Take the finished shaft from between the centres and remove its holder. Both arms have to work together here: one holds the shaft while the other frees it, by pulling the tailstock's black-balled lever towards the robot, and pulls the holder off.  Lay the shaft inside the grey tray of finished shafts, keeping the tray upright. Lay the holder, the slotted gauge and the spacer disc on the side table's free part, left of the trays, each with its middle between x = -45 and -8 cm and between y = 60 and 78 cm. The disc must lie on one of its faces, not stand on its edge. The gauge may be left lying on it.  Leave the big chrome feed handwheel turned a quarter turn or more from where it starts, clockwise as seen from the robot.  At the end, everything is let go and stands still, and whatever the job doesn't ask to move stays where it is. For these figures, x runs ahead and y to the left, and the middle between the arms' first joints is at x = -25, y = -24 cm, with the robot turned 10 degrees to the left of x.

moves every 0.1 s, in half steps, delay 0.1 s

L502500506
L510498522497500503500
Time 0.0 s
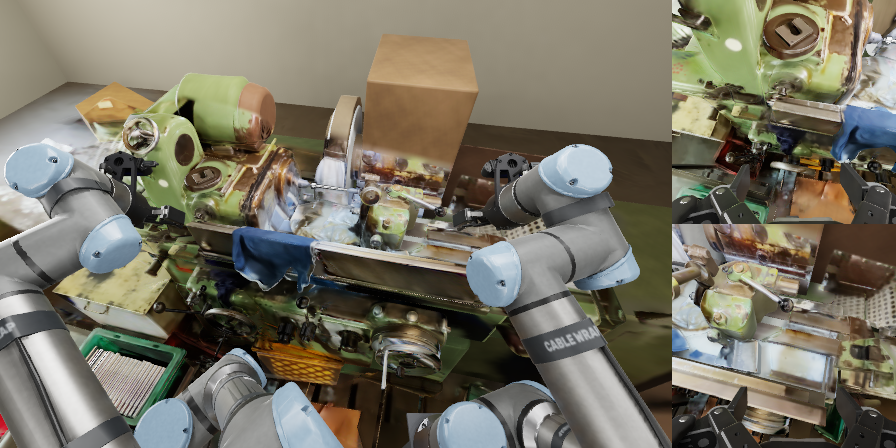C547 R578639372499589546600500502088 L396639372502588547600498500088

L521496548494502508500
L538494578494502513500
L562490610496502518500
L590488636501502521500
L618486649507500521500
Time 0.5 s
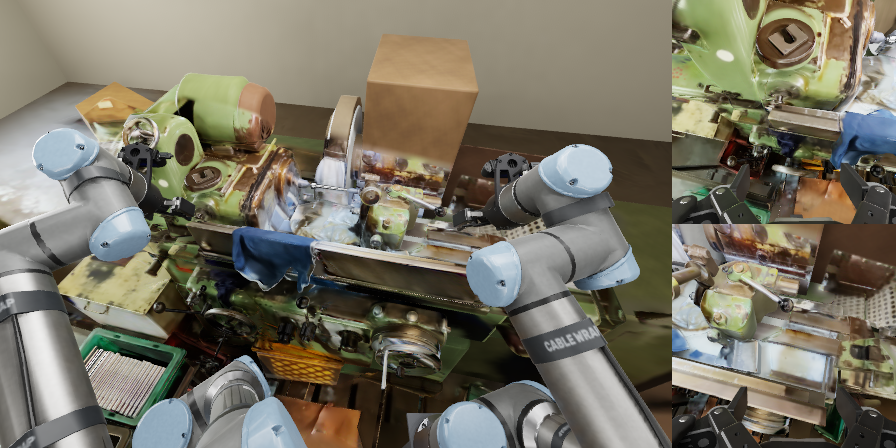C547 R578639372499589546600500502088 L401639382497589545600504499088

L637486649513500519500
L640486633516500516500
L621488603514500510500
L588490569511500507500
L554494540506500504500
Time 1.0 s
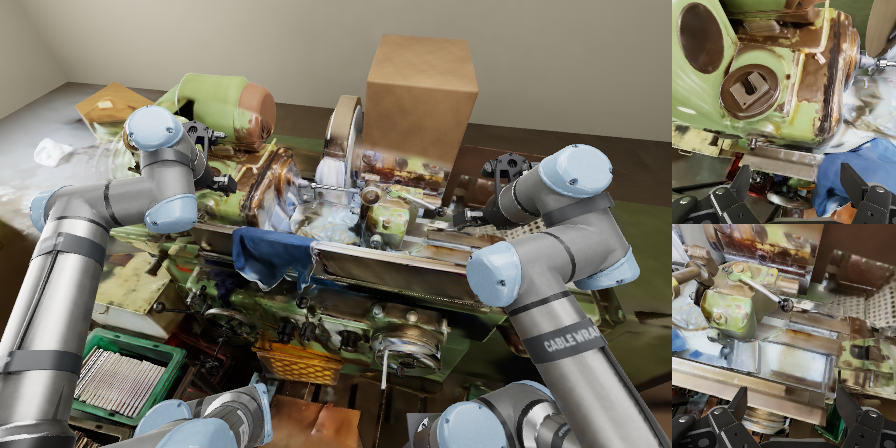C547 R578639372499589546600500502088 L420638401490586550599512500088

L529496522
L514496510
L506496506
L503498503
hold
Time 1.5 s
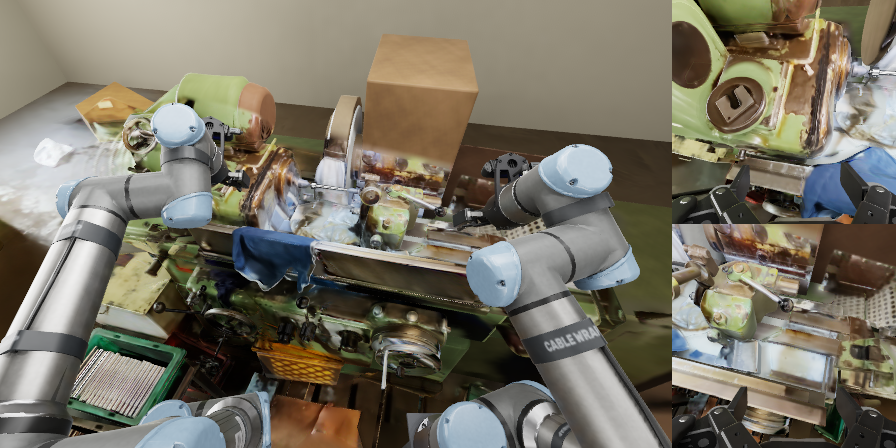C547 R578639372499589546600500502088 L423637404489585551599513500088

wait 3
L489498523
L466498584501502504500
L434504661503506508500
L400516728504508511500
L413518698503508509500
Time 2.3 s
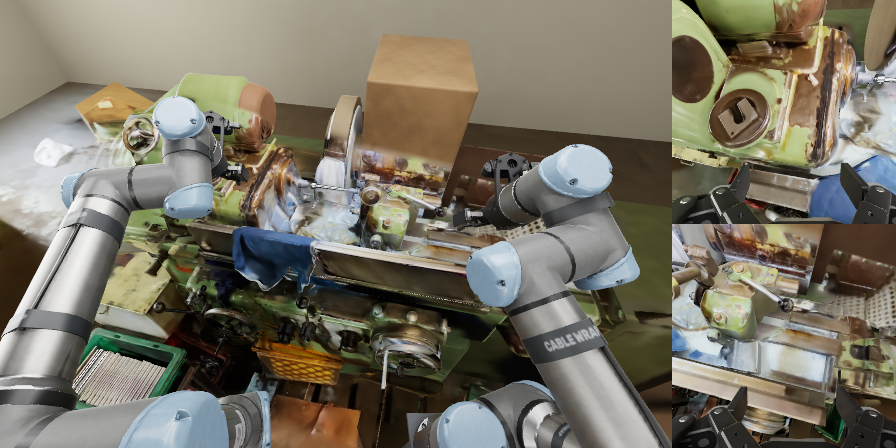C547 R578639372499589546600500502088 L419637416488585552599515499088

L403532706502508512500
L418534669501506510500
L439528621500504506500
L460520578
L477512542
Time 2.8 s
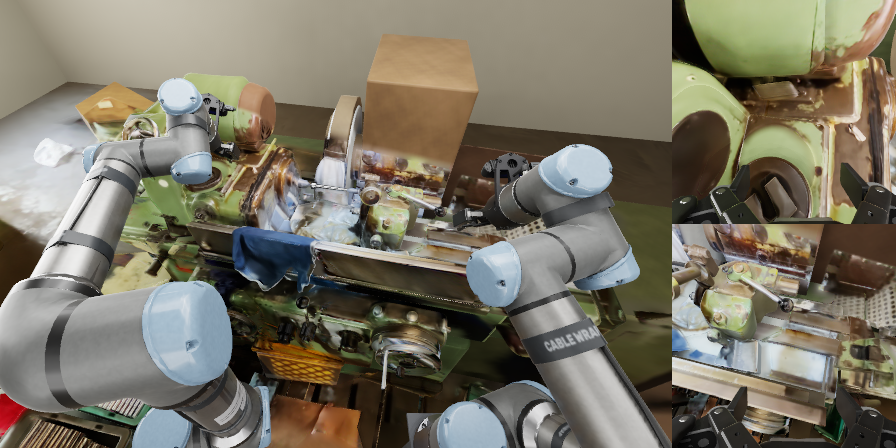C547 R578639372499589546600500502088 L407641442485583553598520496088

L488508519
L493504509
L497502503
hold
hold
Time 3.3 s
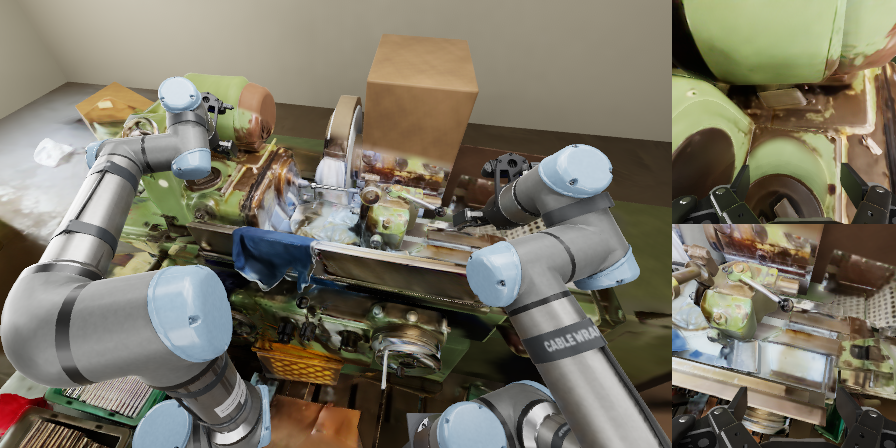C547 R578639372499589546600500502088 L405642445485584553598520495088

hold
L501500497
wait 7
L497508503500500500460
L492514507500500500460
L489522510500500500460
L484528514
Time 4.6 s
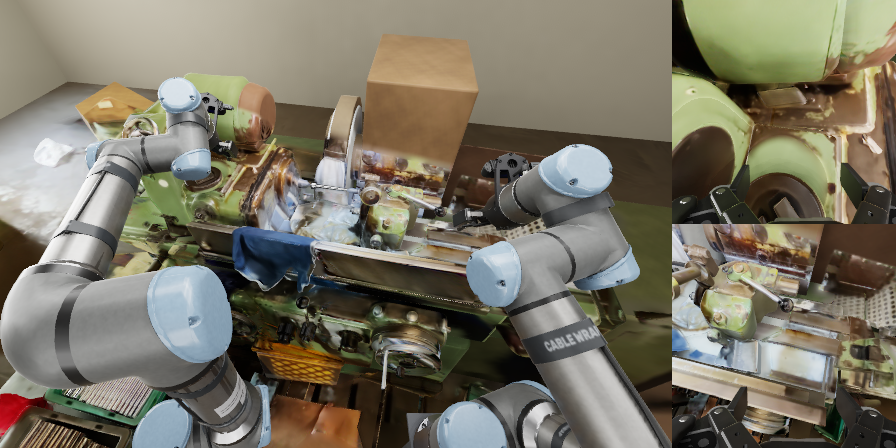C547 R578639372499589546600500502088 L405642445485583553598520496077

L483532517500500500460
L483532517500500500460
L483532517500500500473
L483534517500500500473
L481534517500500500479
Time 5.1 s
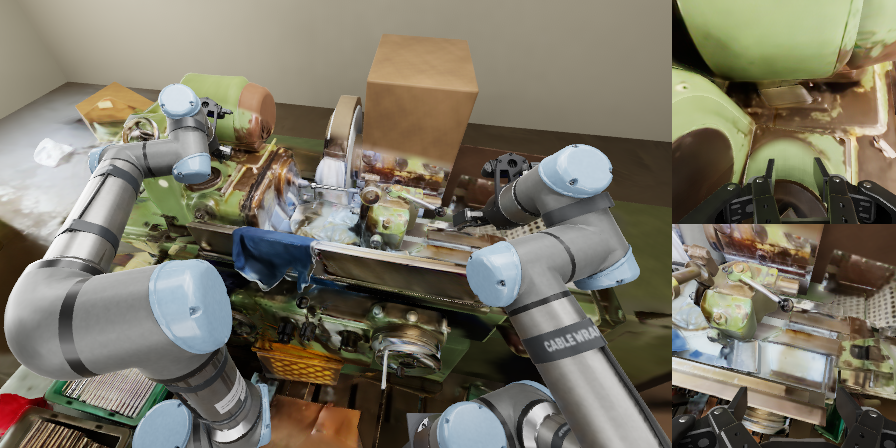C547 R578639372499589546600500502088 L403647447485583553598520496028

L481534517500500500493
L482528504
L484524491
L486516477
L487510469
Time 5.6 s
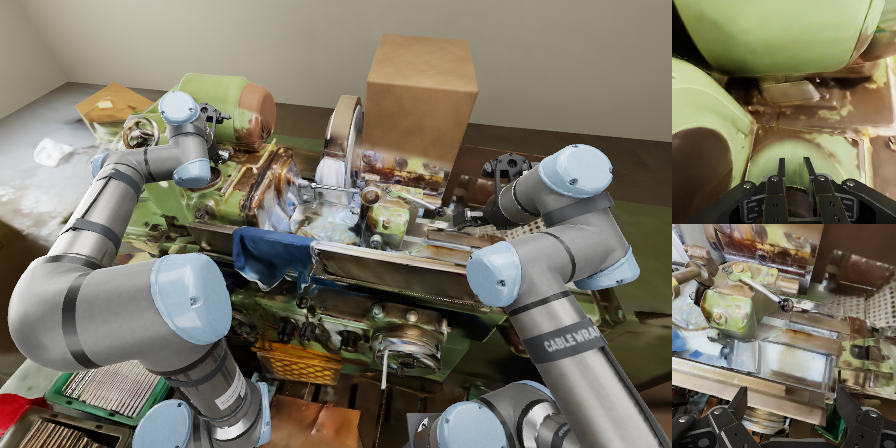C547 R578639372499589546600500502088 L400651447485584553598520496021

L489504468
L491502475
L494502483
L497490491
L497480497
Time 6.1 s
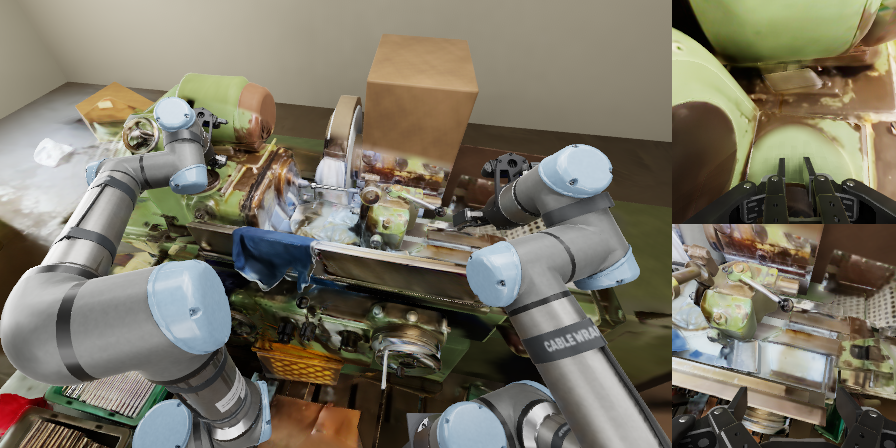C547 R578639372499589546600500502088 L399652444485583553598520496021

L499470498
L499462503
L501458502501500502525
L503456503501500502525
L505456502501500502540
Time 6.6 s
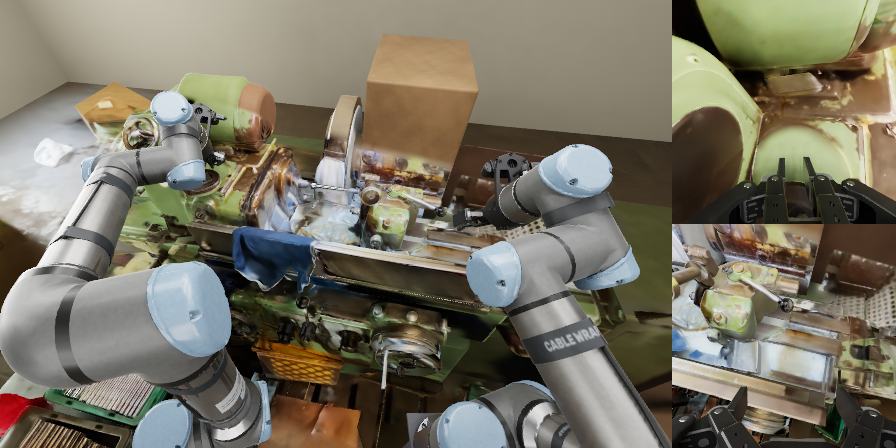C547 R578639372499589546600500502088 L399647443485584553598520496021

L507454502503500501540
L505464502502500499535
L503474501502500499521
L501484502500500500512
L501490502500500500506
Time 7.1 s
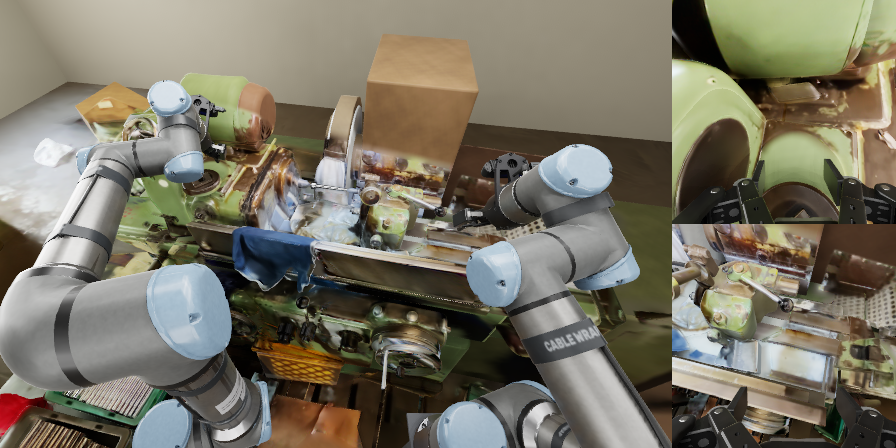C547 R578639372499589546600500502088 L400642443485583553598520496064

L501494502
L501496502
hold
hold
hold
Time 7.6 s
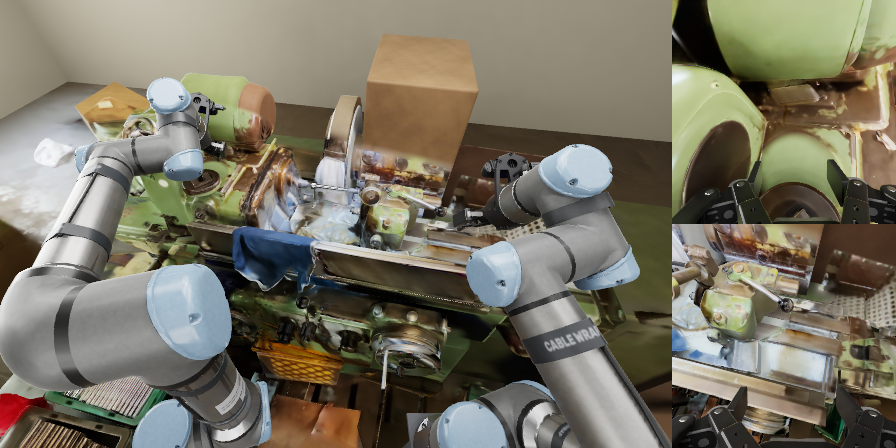C547 R578639372499589546600500502088 L400641444485583553598520496067

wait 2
L499504498497502503500
L500508494488510508500
L503512484475520519500
L503516471460534531500
L506518458444546541500
L506514445430558548500
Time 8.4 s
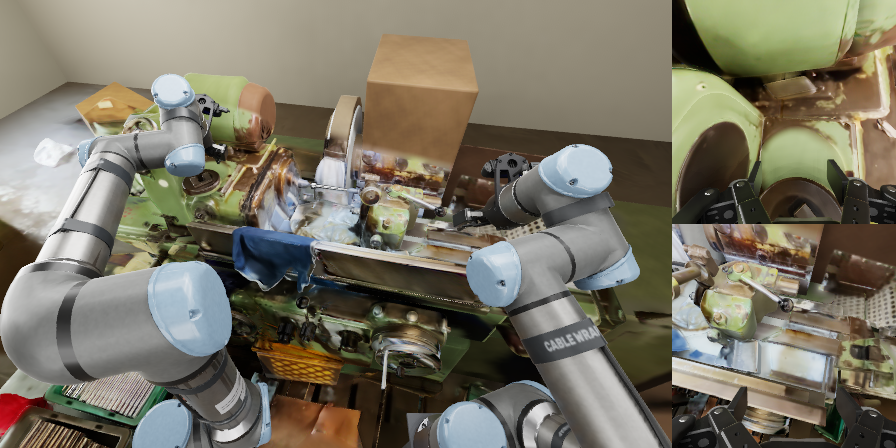C547 R578639372499589546600500502088 L400643442482588545595528484067

L508508433421568551500
L508498427414576552500
L507488423413578548500
L506480426420574543500
L505476435430566535500
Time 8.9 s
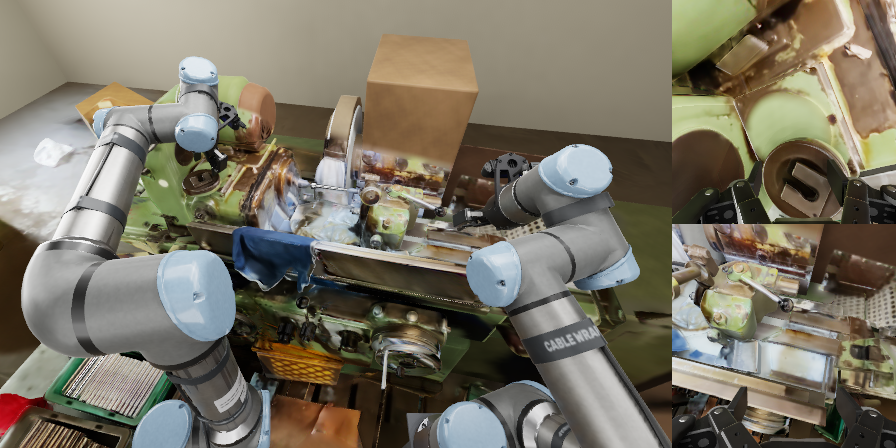C547 R578639372499589546600500502088 L401644431468594515572534439067

L504476450445550526500
L501482468464534517500
L500488481480520509500
L500494489489510504500
L501498496494504502500
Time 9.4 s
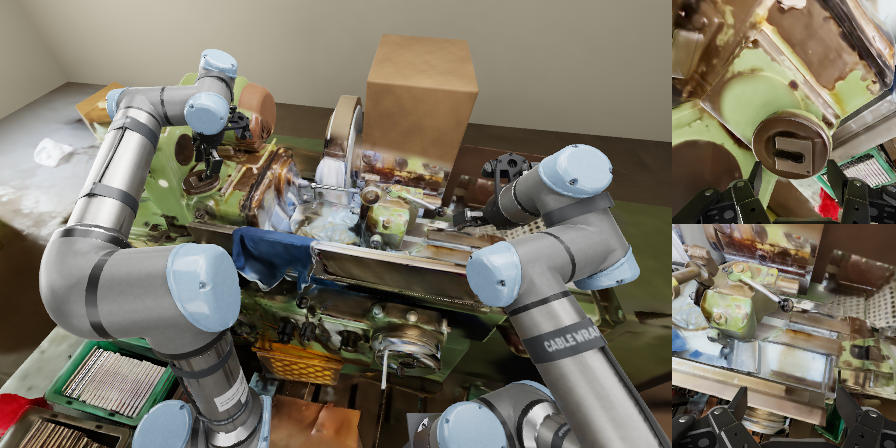C547 R578639372499589546600500502088 L402641426460592501553525419067

hold
hold
hold
hold
hold
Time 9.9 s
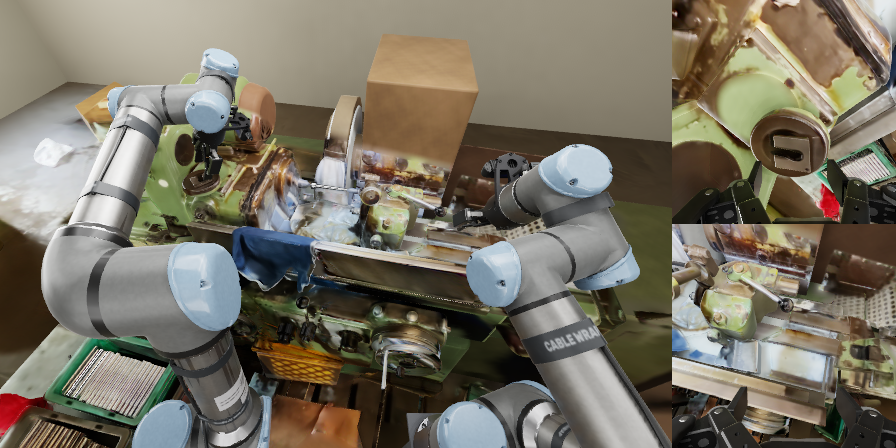C547 R578639372499589546600500502088 L402641425459591500552523418067

hold
L494506500499500485500
L489512498496500472500
L482518498494498458500
L478520497493498450500
L478524497493498450500
L478528499493498451500
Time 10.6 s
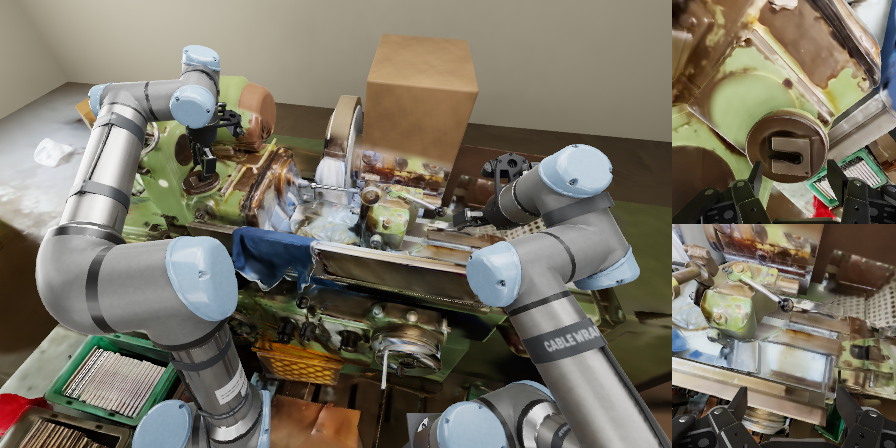C547 R578639372499589546600500502088 L400643425476597497556512418067

L485530499495500462500
L489530500497500473500
L494532500497500484500
L496532499499500490500
L497528499
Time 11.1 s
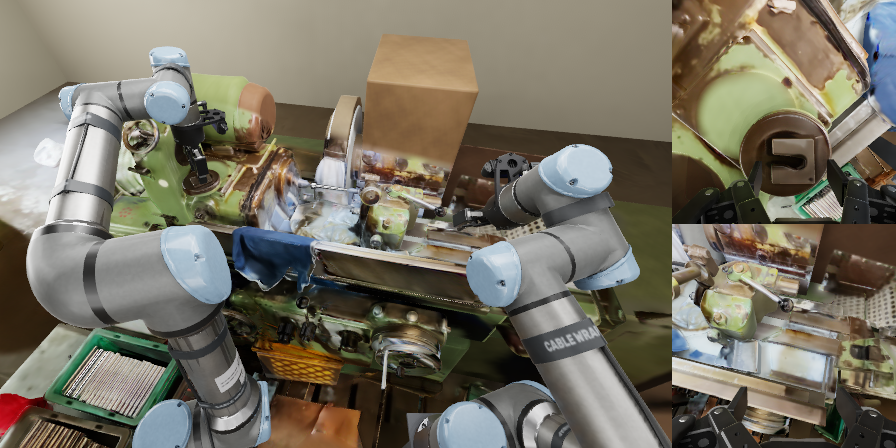C547 R578639372499589546600500502088 L398648425492600495557501418067

L497520499
L497512499500500500460
L497506499500500500460
L497502499500500500460
hold
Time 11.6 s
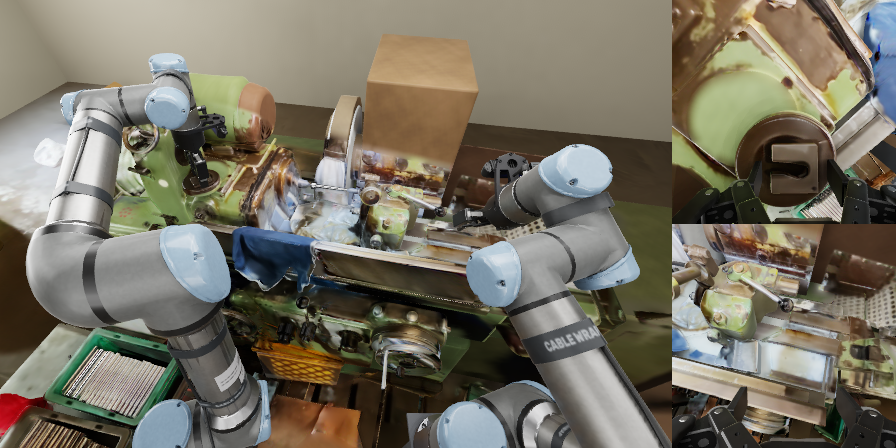C547 R578639372499589546600500502088 L398650425493600495557500418057

L499496498500500500460
L500500500500500500460
L500500500500500500460
L500500500500500500460
hold
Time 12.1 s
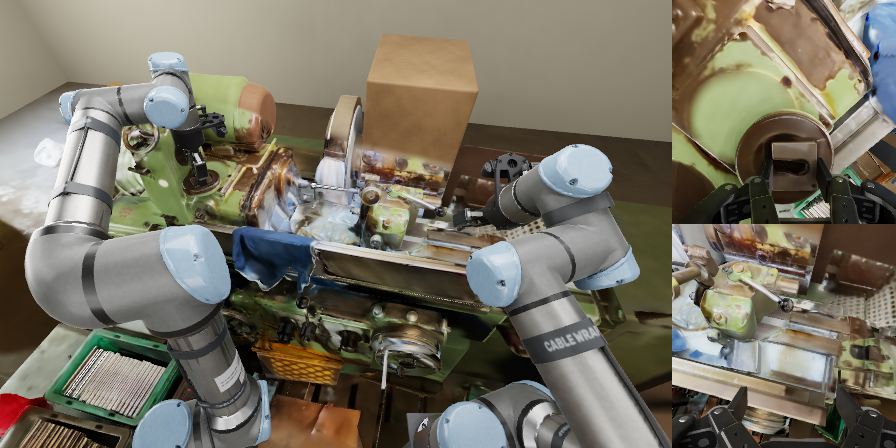C547 R578639372499589546600500502088 L398649425493600495557500418045

L500490500
L500478500
L503468497
L507460495
L511460490
L514462486
L518462485
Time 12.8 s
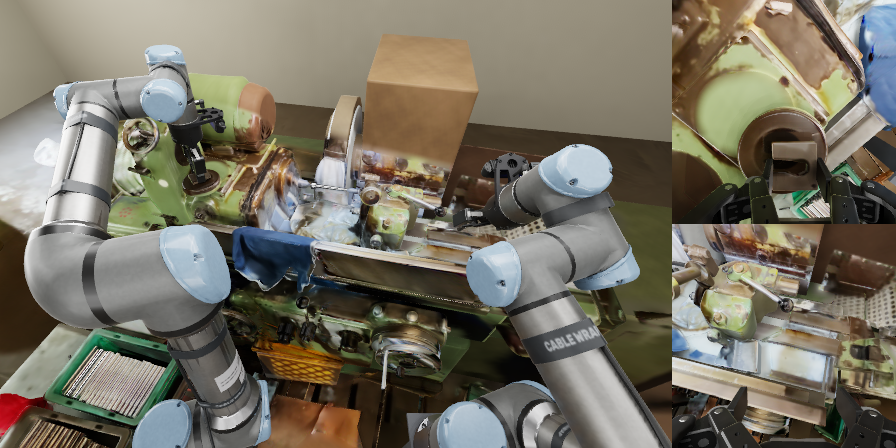C547 R578639372499589546600500502088 L399645424493600495557500418045

L521460482
L516468486
L513478489
L508486493
L505490496
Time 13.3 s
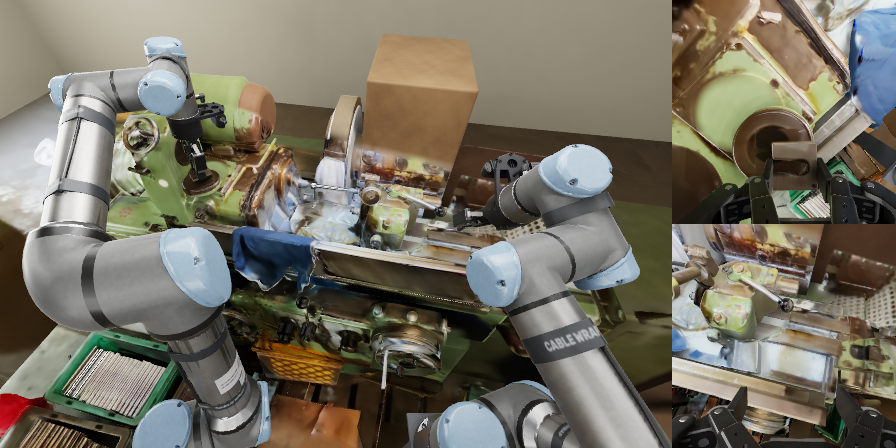C547 R578639372499589546600500502088 L401641422493600495557500418045

L504492499
L502494499
L502496499
hold
hold
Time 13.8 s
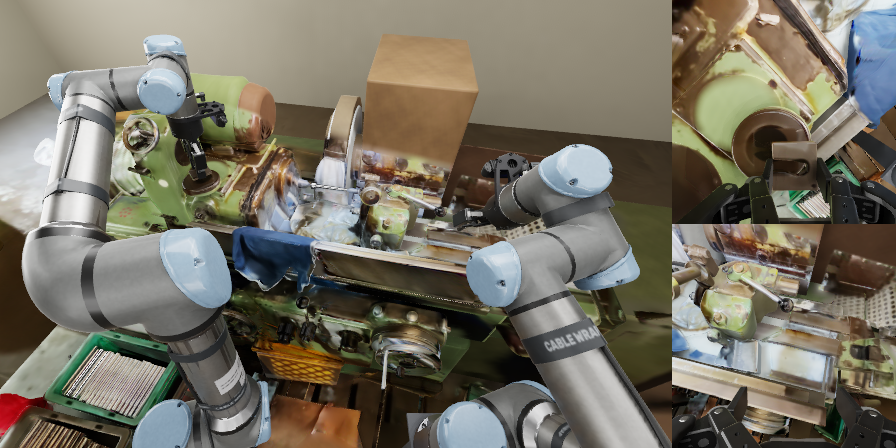C547 R578639372499589546600500502088 L401640421493600495557500418045

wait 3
L501500491
L507500466497502499490
L518500426495504498490
L529502377492506496490
L541510327490510495490
L552522280488512496490
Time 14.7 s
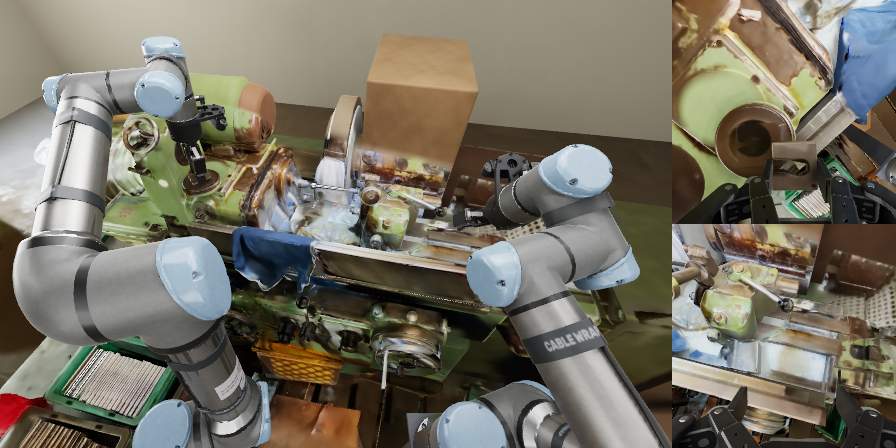C547 R578639372499589546600500502088 L404639412494600494556498417045

L562540243485514495490
L552538293488510496490
L557556276485512495490
L560576262485512495490
L549566309488510496490
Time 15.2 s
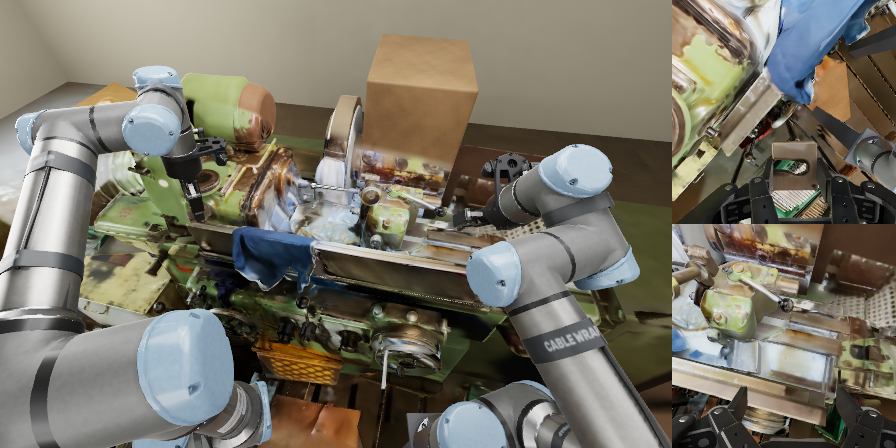C547 R578639372499589546600500502088 L412645378496599487550491414045

L555586290487510494490
L557604283487512494490
L561624271487512492490
L549604319489510493490
L548610330489510493490
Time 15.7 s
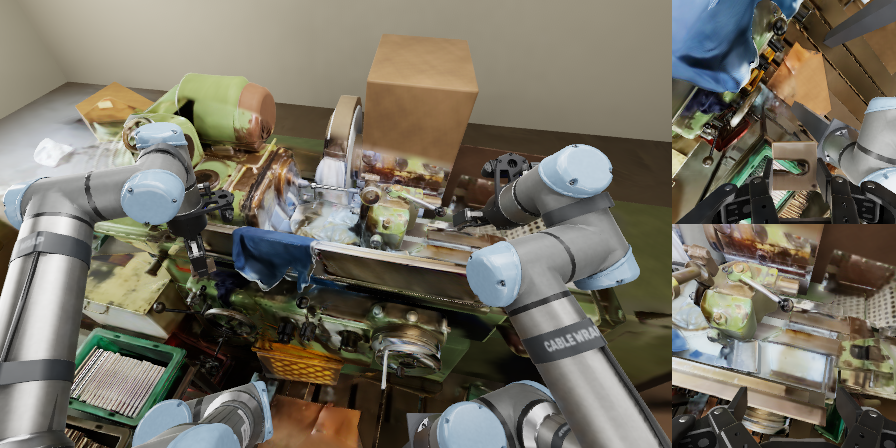C547 R578639372499589546600500502088 L421658345498598481545484412045

L542608349490508495490
L537602366490508495490
L530584394492506496490
L520560429495504498490
L513536457
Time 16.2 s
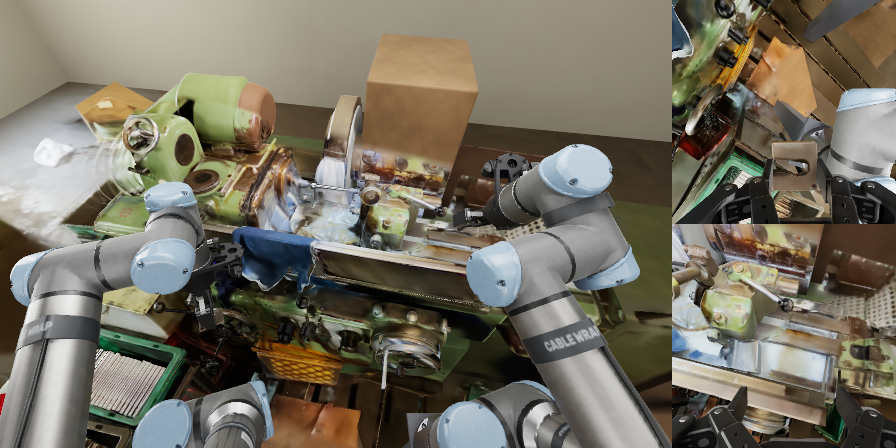C547 R578639372499589546600500502088 L427672325499597477541479411045

L505520479
L502512489
L501506496
L501504497
hold
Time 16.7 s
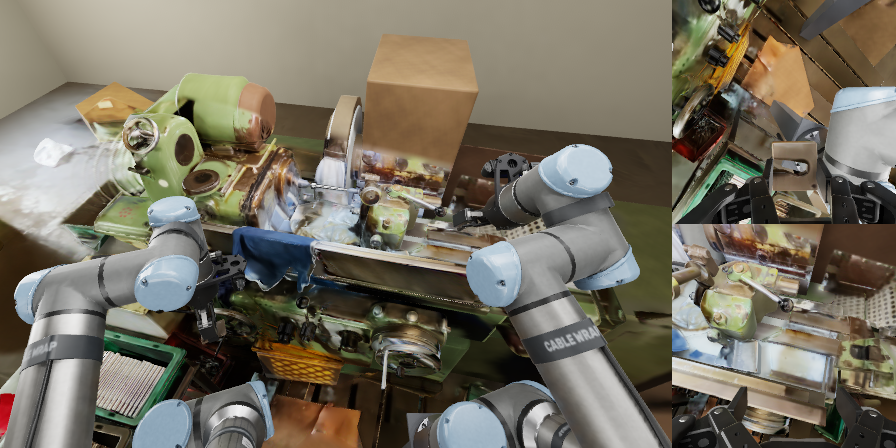C547 R578639372499589546600500502088 L427675323500597477540479411045

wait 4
L496500506
L485496524500492500490
L469494551501482502490
L444490588501470504490
L416488623502458506490
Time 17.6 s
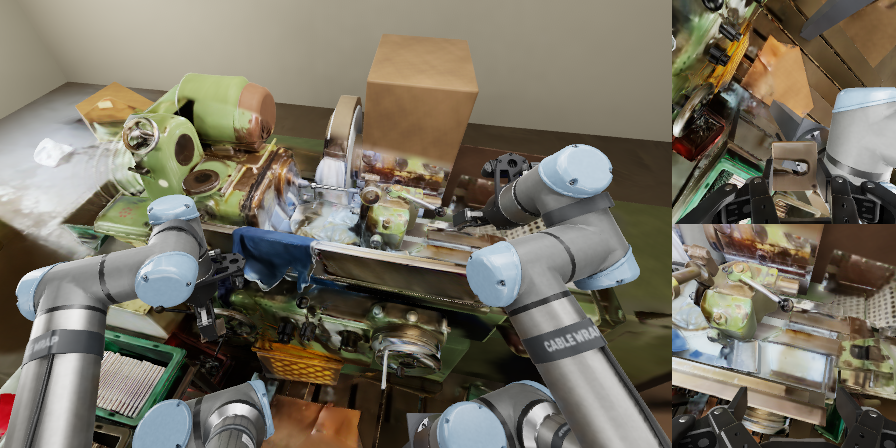C547 R578639372499589546600500502088 L425675326500597476544478413045

L383492656503446508490
L348500681503434509490
L306516702504424511490
L340516658503440509490
L305532662503434509490
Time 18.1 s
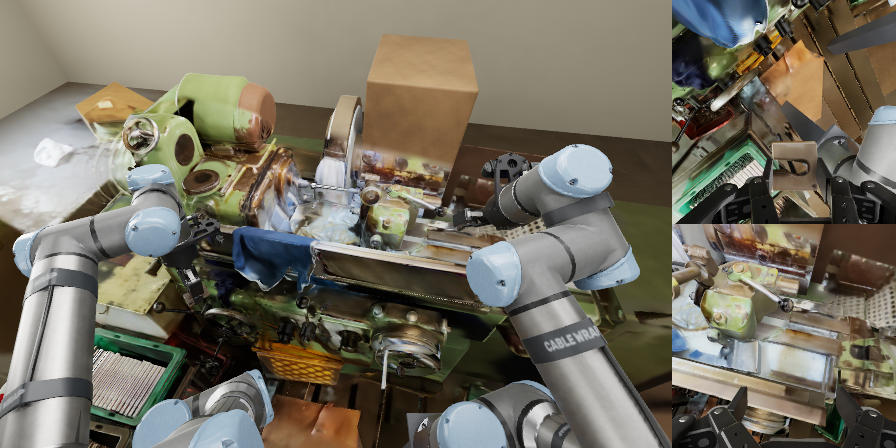C547 R578639372499589546600500502088 L406675351503597478569482430045

L267552663503426509490
L306546628503440508490
L261570633503430509490
L319558594503448508490
L268584595501436508490
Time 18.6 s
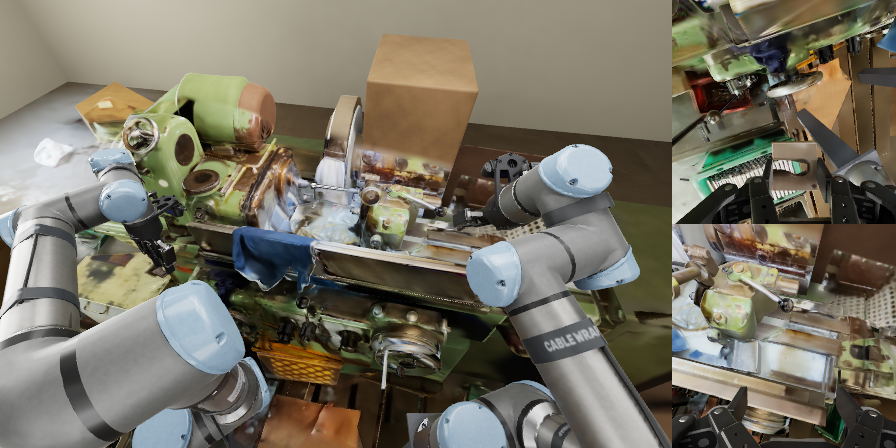C547 R578639372499589546600500502088 L375682372506598480589486457045

L320568568500452506490
L262600569501438508490
L314580549500452506490
L256618542501438508490
L310594527500452506490
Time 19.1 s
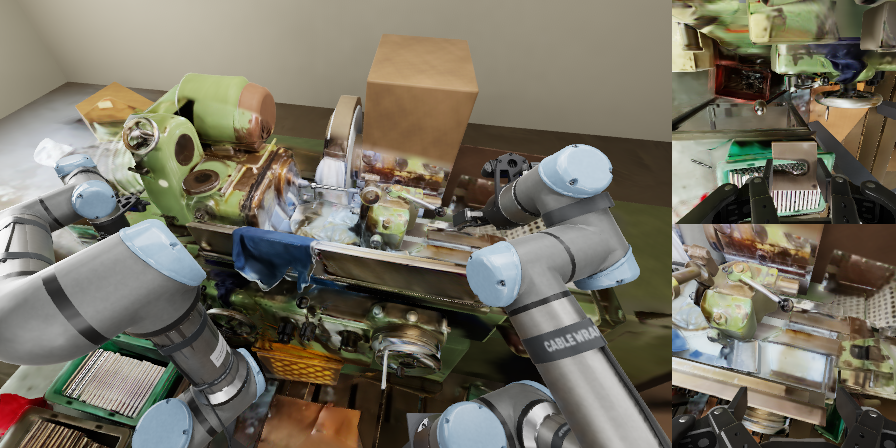C547 R578639372499589546600500502088 L345695382508598482598489484045

L257632514501438508490
L311604505500452506490
L264644488501440508490
L319614486500454506490
L277652464501442508490
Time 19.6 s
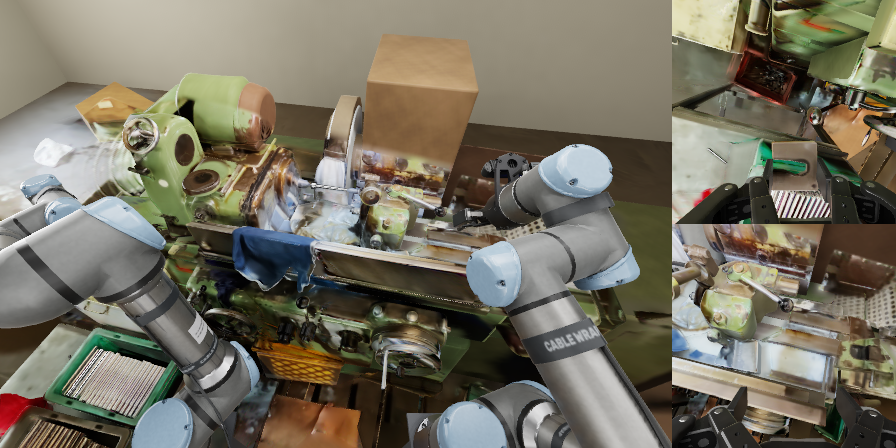C547 R578639372499589546600500502088 L313713384509598485599493512045

L330618469500456506490
L296656445500444506490
L345620453499458504490
L318654429500448506490
L306678407500442506490
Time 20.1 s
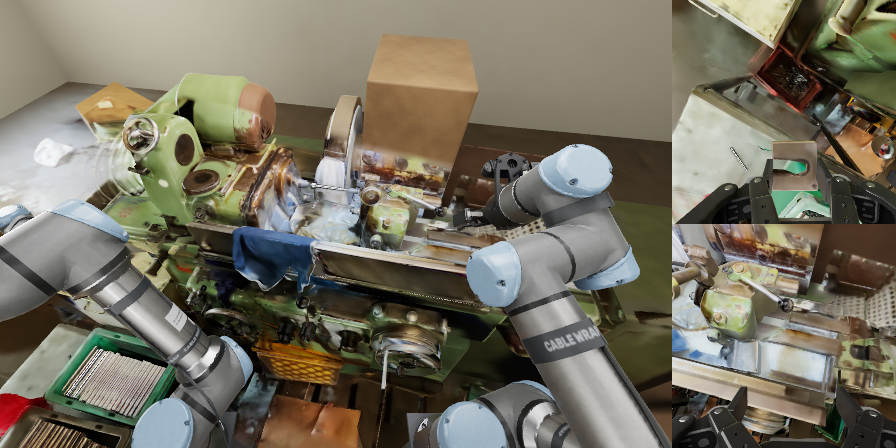C547 R578639372499589546600500502088 L286734378510599487593496537045

L345648421500452506490
L341662405500450506490
L354662399498452507490
L365660395498452505490
L384644401499458504490
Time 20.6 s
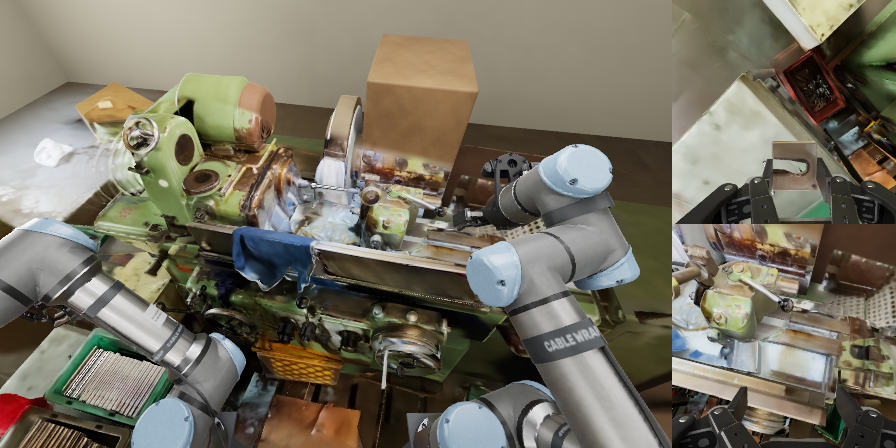C547 R578639372499589546600500502088 L262758364510599489580498560045

L413612421499468504490
L443574446499478503490
L465544468501488502490
L481522483501494502490
L488510491
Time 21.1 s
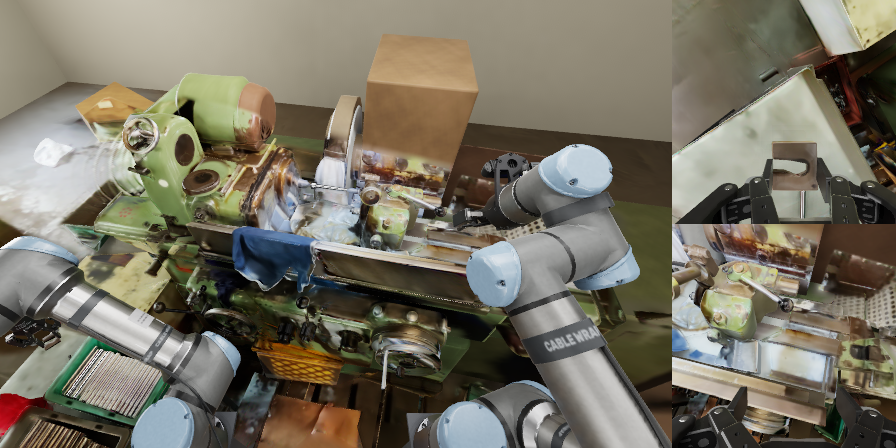C547 R578639372499589546600500502088 L252772355510599490571500570045

L492504496
L495500498
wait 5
L501510502
L501520502
L501532502
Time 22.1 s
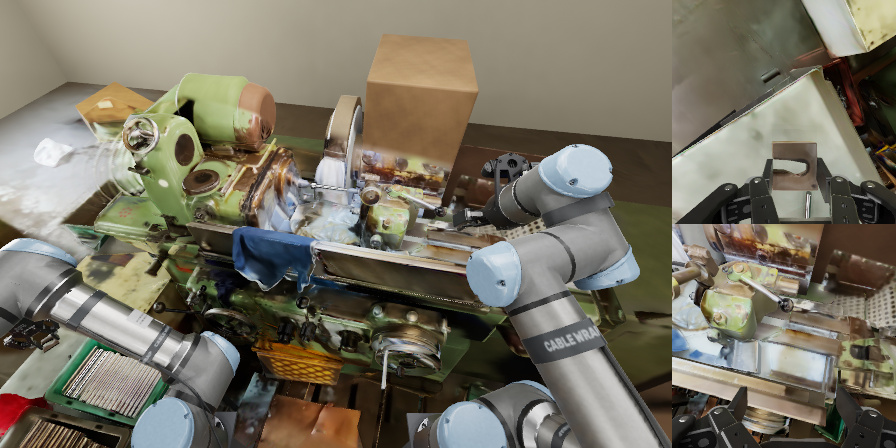C547 R578639372499589546600500502088 L251773354510599490571500571045

L503540501
L503540501
L502538499
L502534499
L500532500
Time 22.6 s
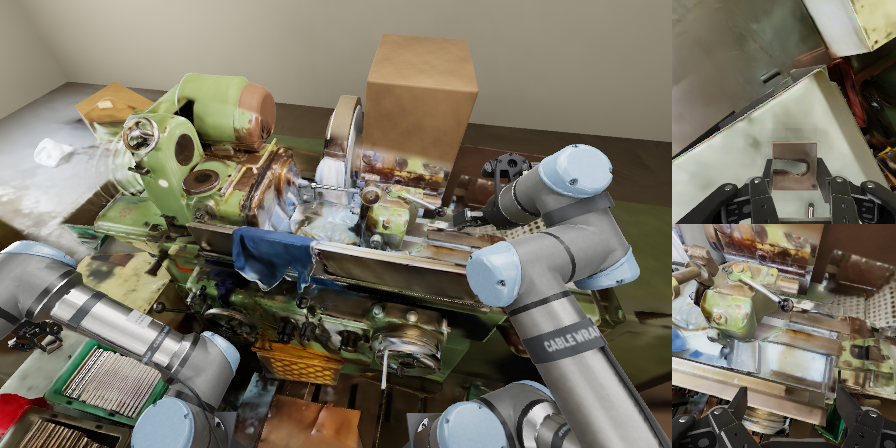C547 R578639372499589546600500502088 L251778354510599490571500571045

L501524502
L501516502
L503510501500500500514
L503506501500500500514
L502504499500500500514
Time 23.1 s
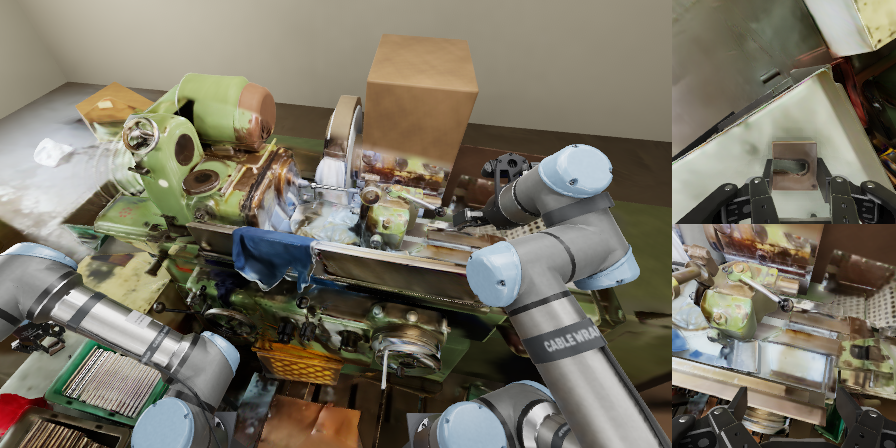C547 R578639372499589546600500502088 L251781354509599490571500571045

L502502499499500498514
L502502499499500498514
hold
hold
hold
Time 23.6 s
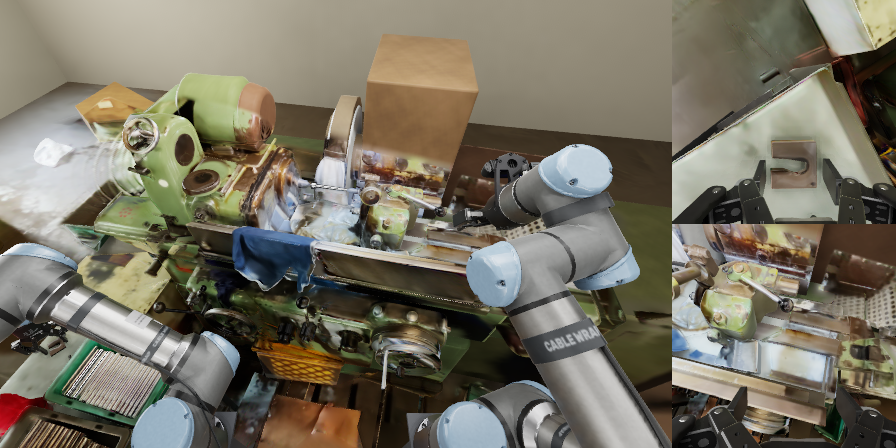C547 R578639372499589546600500502088 L251781354510599490571500571059

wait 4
L500488500
L500476500
L500476500
L500464500
L500460500
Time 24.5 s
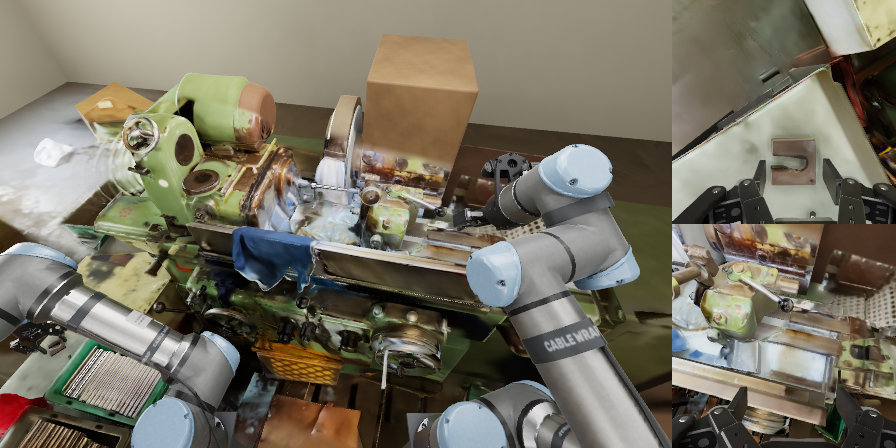C547 R578639372499589546600500502088 L251779354510599490571500571059

L500454500500500500492
L500450500500500500492
L500448500500500500486
L500446500501500502486
L500458500501500502490
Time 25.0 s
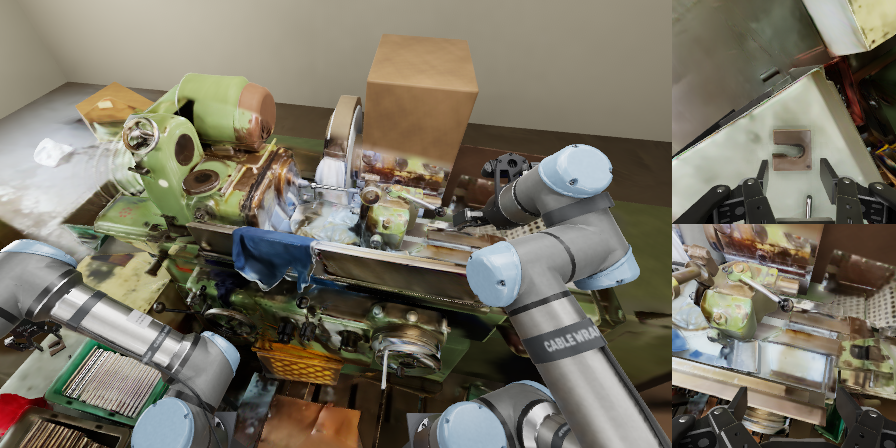C547 R578639372499589546600500502088 L251773354510599490571500571051

L500470500501500502494
L502482499
L502490499
L500494500
hold
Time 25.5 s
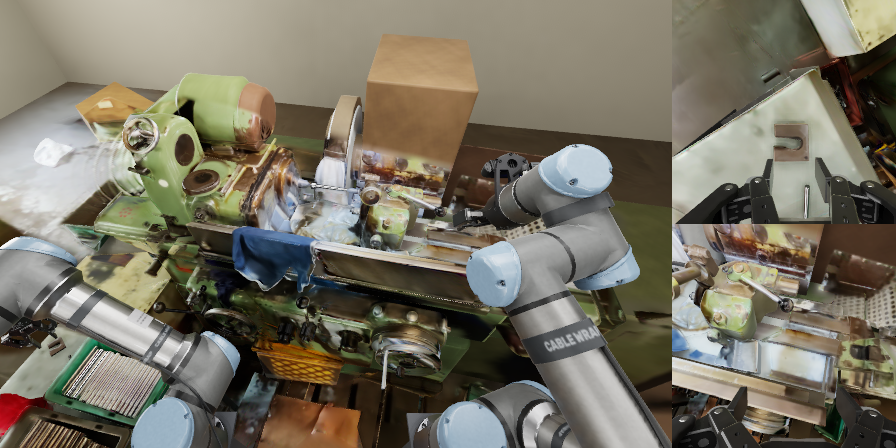C547 R578639372499589546600500502088 L251769354510599490571500571045

hold
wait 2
L507498502501498497500
L525486504504490492500
L555464510509480484500
L593436516516468473500
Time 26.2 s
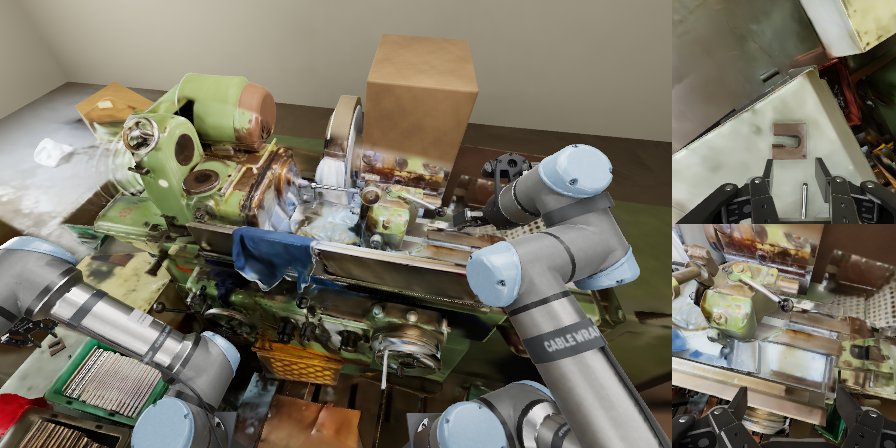C547 R578639372499589546600500502088 L253768355512599492569498572045

L633404523520454461500
L673372532525440451500
L708338541527426438500
L669366534521440450500
L691340541519430440500
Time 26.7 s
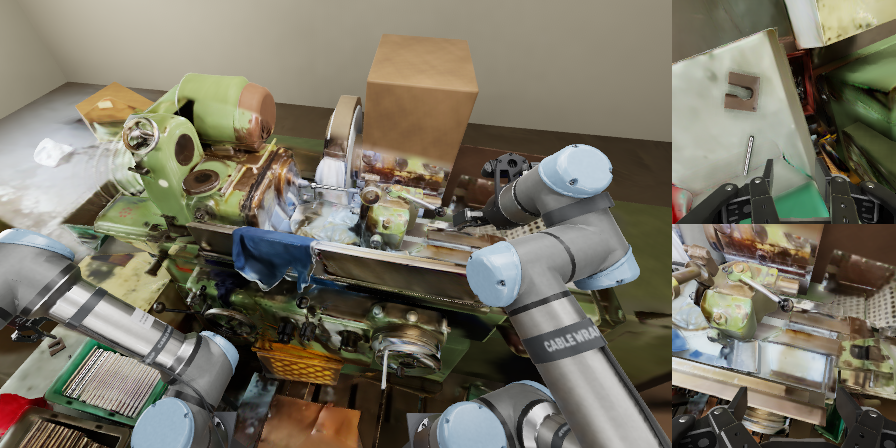C547 R578639372499589546600500502088 L276751359534594510544475586045

L708314548518422432500
L668348538514436444500
L691316547514424431500
L702292556512414419500
L663328546510430433500
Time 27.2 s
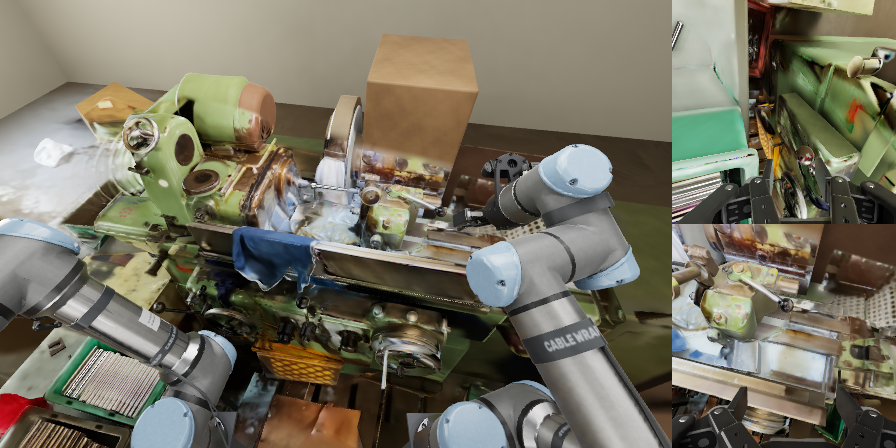C547 R578639372499589546600500502088 L303726366554577534500460592045

L674302553508420421500
L675288557505414411500
L637330547504430427500
L639316551502424416500
L631314551500420409500
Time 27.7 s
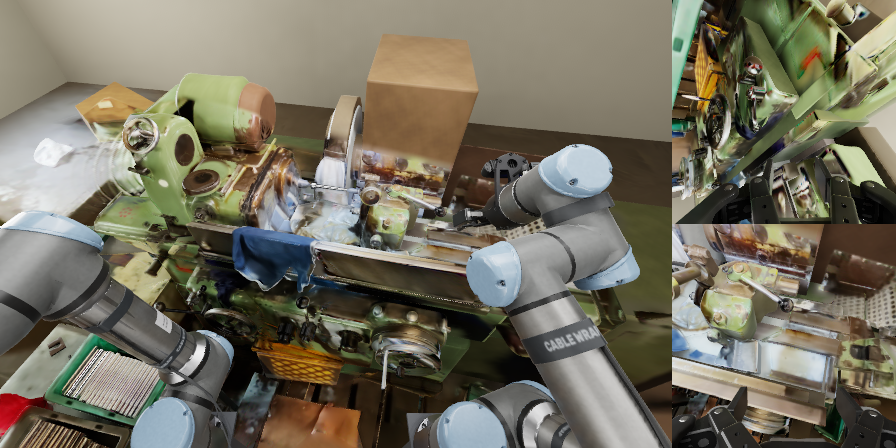C547 R578639372499589546600500502088 L328697374561551560448468579045

L626308551500414398500
L615312549498412392500
L598332542499416394500
L575360533499424401500
L557390524499434413500
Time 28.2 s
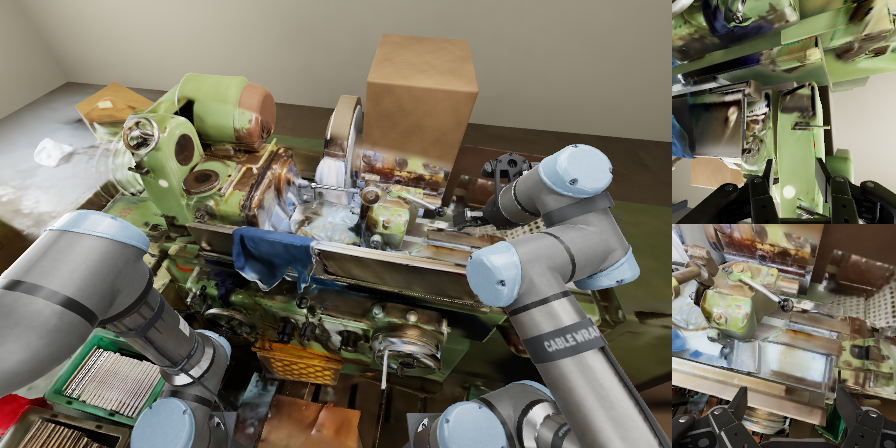C547 R578639372499589546600500502088 L346669381548522585412507548045

L540420518501448430500
L525446510499462449500
L515468505499476466500
L507484502500486481500
L503492501500492489500
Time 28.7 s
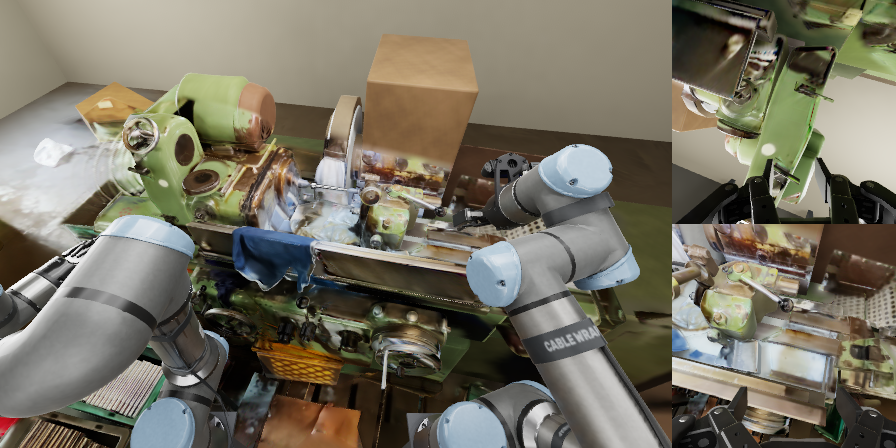C547 R578639372499589546600500502088 L351659383532510594410533528045

L502498499501496496500
hold
hold
hold
hold
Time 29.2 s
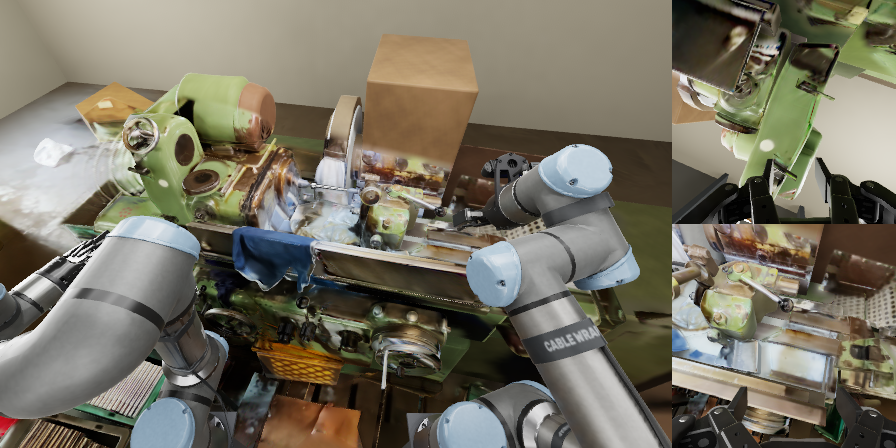C547 R578639372499589546600500502088 L351658383531509595410535526045

L502496506501500496500
L514486521500498487500
L530470542501494474500
L551452567500490458500
L573438587500486441500
L593430601497482425500
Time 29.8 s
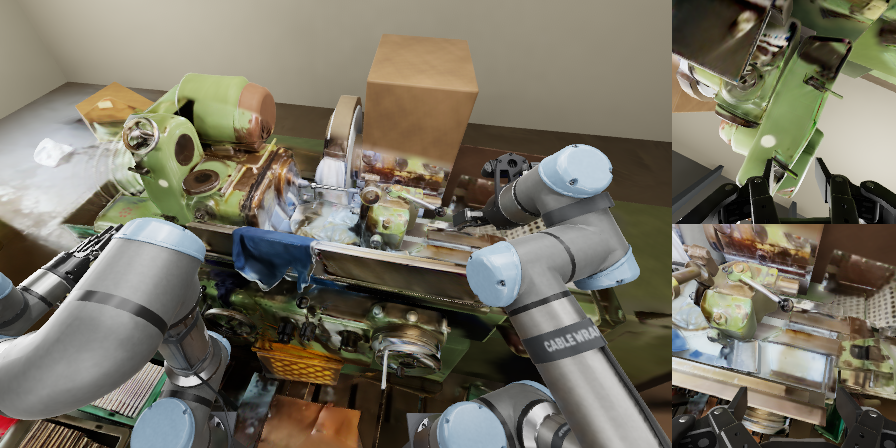C547 R578639372499589546600500502088 L355655389529505596415546523045

L611432605494478411500
L623440601490474400500
L631452589484472395500
L636468573482472394500
L638486553476472396500
